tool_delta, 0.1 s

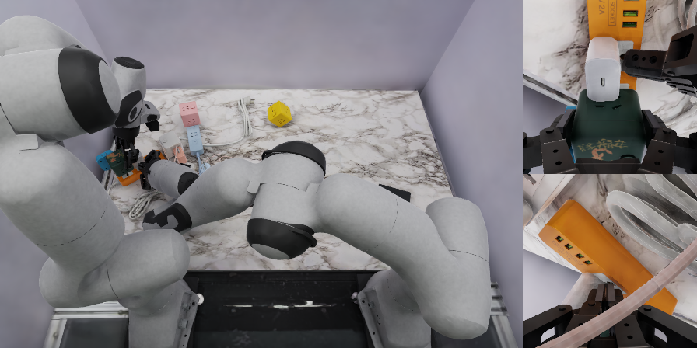R -375 897 558, -63 57 53, -26 49 -83, 1. L -422 856 565, -31 92 -24, 59 -1 -81, 54. Camera 949, 0 86 51, 100 0 0

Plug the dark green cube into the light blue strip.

R502500502499502500499 L480493445500500500488
